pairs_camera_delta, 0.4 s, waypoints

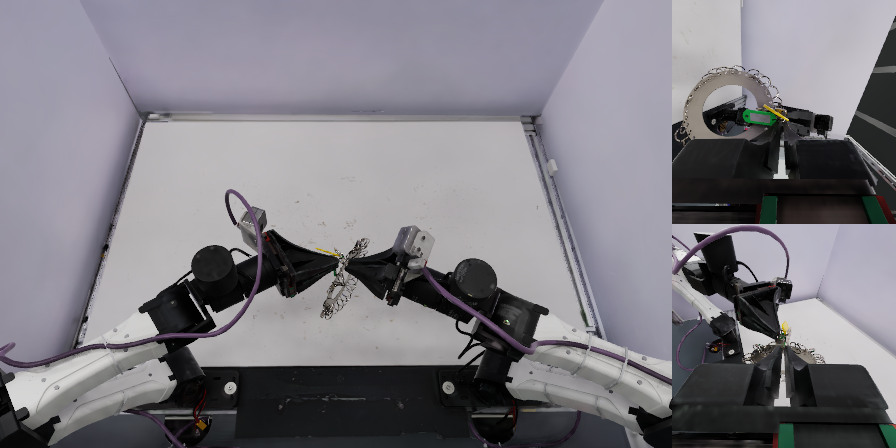R 30 68 719, -91 -37 19, 42 -80 43, 2. L -12 60 715, 86 -39 32, 0 -64 -77, 3. Camera 946, 0 -52 -86

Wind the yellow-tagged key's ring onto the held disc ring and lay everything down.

R: position x=+0 y=+14 z=-5 rotation rx=-4.0 ry=-5.6 rz=-6.3 grip=-2 | L: position x=+0 y=+13 z=-5 rotation rx=+1.8 ry=+6.2 rz=+6.8 grip=-3
